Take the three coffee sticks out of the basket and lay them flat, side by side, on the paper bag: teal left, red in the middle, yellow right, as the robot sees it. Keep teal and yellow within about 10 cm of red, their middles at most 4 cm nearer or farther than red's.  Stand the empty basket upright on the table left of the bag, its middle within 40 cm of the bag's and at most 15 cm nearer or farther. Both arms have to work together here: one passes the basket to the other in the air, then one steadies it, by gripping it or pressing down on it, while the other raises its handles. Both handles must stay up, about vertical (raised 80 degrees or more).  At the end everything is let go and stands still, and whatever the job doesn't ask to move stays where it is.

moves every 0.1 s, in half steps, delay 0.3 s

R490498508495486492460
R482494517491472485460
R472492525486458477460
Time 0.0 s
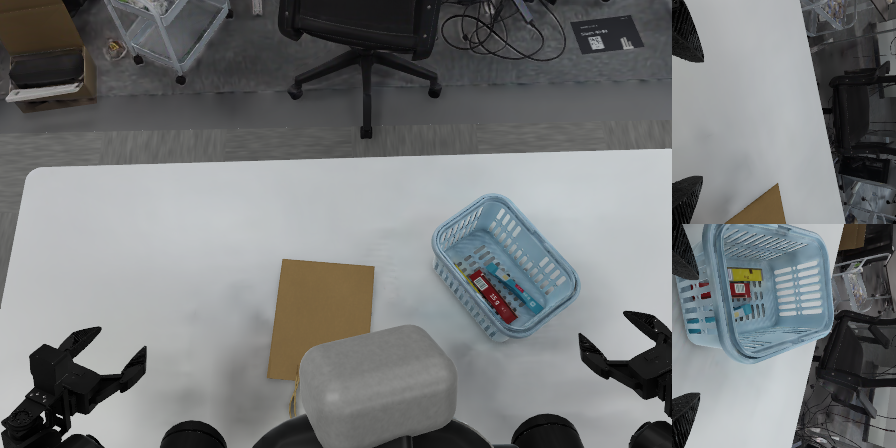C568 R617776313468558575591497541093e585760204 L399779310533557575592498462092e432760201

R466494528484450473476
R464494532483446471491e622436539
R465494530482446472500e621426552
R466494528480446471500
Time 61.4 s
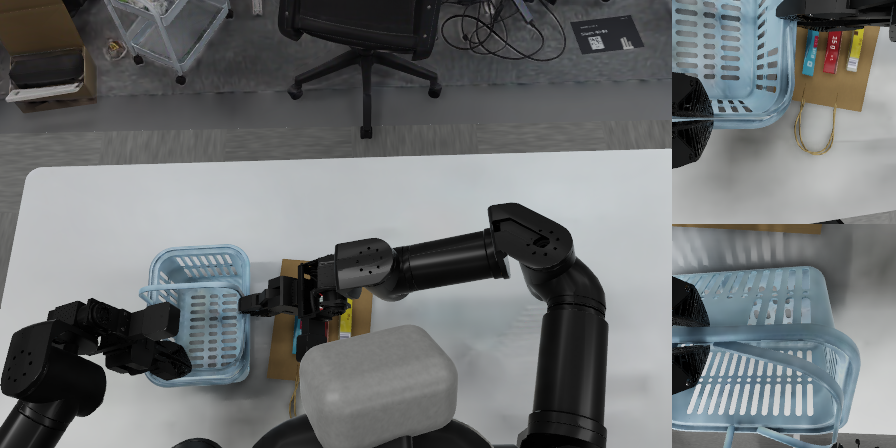C568 R449791321429571499429429499014e575710316 L430774292543589485503482402000e379715219

R500500496 L500500500500500500500
R500500496 L500500500500500500500
hold
L499496506
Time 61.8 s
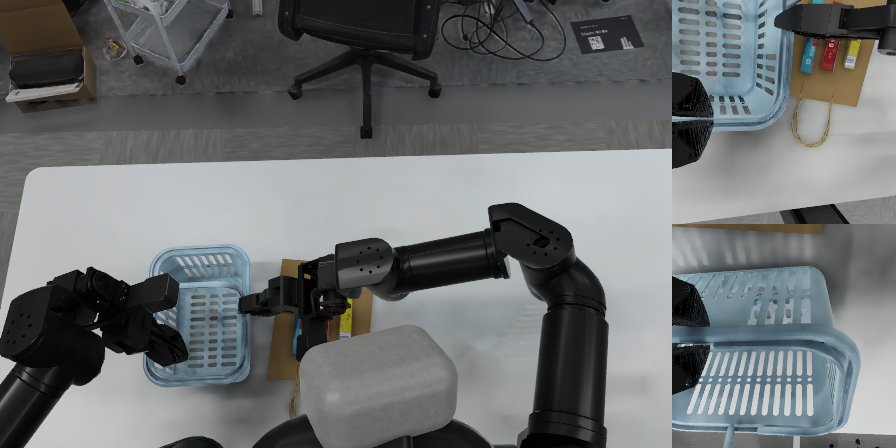C568 R449791321429571499429429499014e575710316 L429770295543588478503475403000e376711230

hold
hold
hold
hold
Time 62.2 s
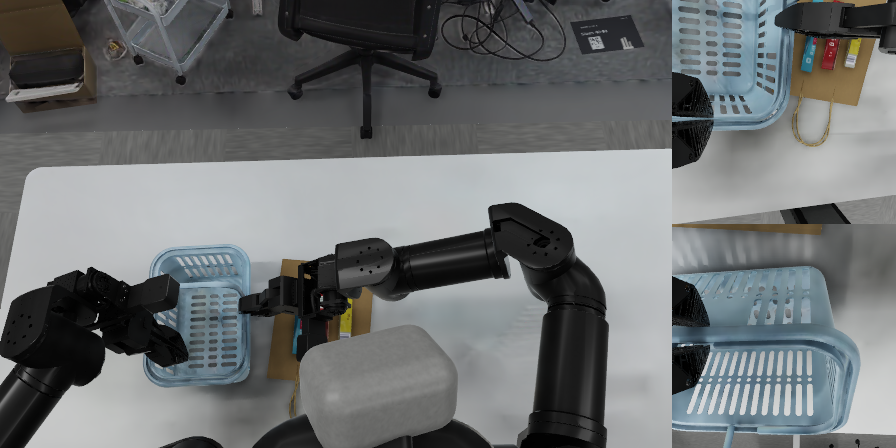C568 R449791321429571499429429498014e575710316 L429769295543587478503474403000e376712228

hold
L501518494512500500520
L501534487521498501520
L506546475524498499518
L506550475526498500507
L504544474522498499500e537504415
L506536475517498499500e533496429
L501520484509498501500
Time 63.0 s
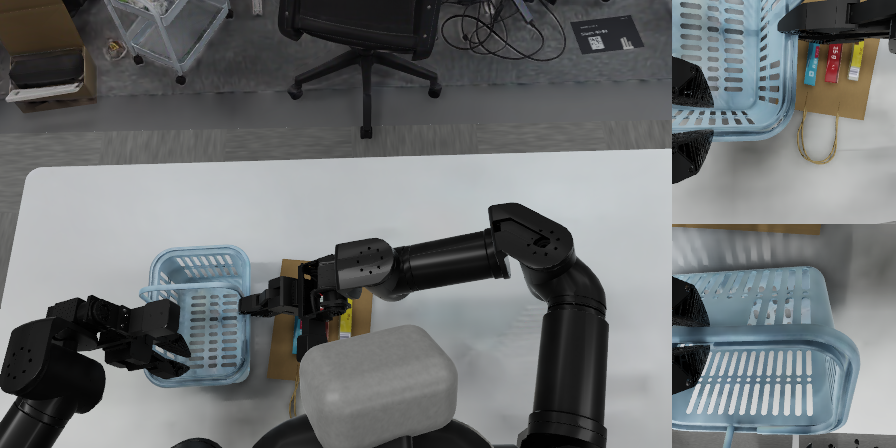C568 R449791321429571499429429498014e575710316 L429776294542590492503490401019e380715217

L504508490
hold
hold
hold
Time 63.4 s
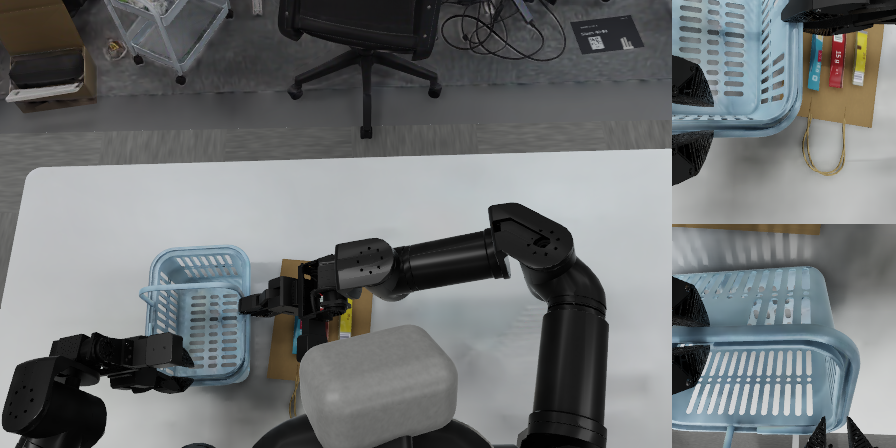C568 R449791321429571499429429498014e575710316 L429782291542591502505500400019e386716205

L501504498
L501506498
L501508498
L498508499498502499500
L498506499
L498506499
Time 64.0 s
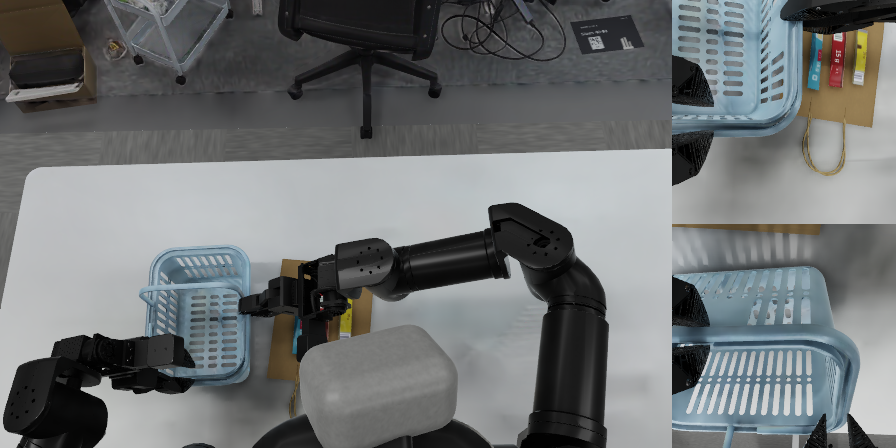C568 R449791321429571499429429498014e575710316 L430782290542591502505501400019e386716205

L501508498
L500508500
L500508500
L498508499
